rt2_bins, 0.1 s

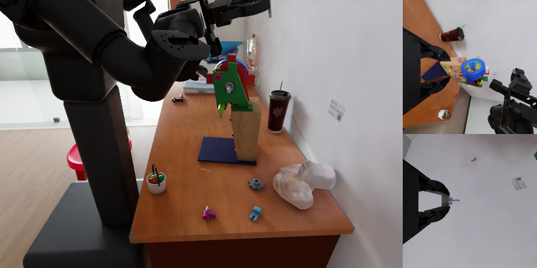R 510 -55 530, 92 -34 21, 28 92 26, 33. L 345 204 250, 59 -78 -21, -79 -61 0, 44. Camera 307 -780 552, 3 86 -51, 100 -4 -1

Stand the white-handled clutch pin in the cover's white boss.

0 121 142 120 124 134 131 184 128 128 128 128 128 128 132
